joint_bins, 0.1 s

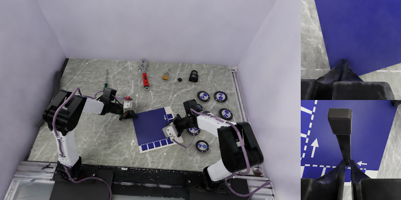R joints 18 90 40 -20 -43 -111, 265 -118 42, 1 73 -68, 67 50 55, 9. L joints -18 114 50 9 60 50, 319 62 20, 2 -92 -40, -100 -2 -1, 0. Camera -133 -42 920, 53 3 -85, 6 -100 1

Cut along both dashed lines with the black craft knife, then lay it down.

128 123 124 127 128 128 1 128 128 128 128 128 128 0
